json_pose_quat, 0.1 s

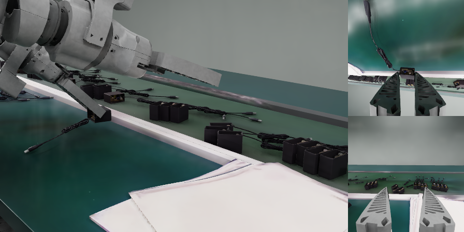R 342 -248 184, 93 3 -36, 3 -100 0, 119. L 350 76 58, 66 -27 -70, 26 96 -13, 51. Camera -120 -776 303, 61 74 -26, 77 -64 0
{"right": {"position": [0.342, -0.248, 0.184], "rotation": [0.009, -0.825, -0.010, -0.565], "gripper": 0.119}, "left": {"position": [0.350, 0.076, 0.058], "rotation": [0.372, 0.099, 0.917, -0.109], "gripper": 0.051}}

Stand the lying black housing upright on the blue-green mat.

{"left": {"position": [0.353, 0.078, 0.060], "rotation": [0.375, 0.098, 0.915, -0.107], "gripper": 0.036}}
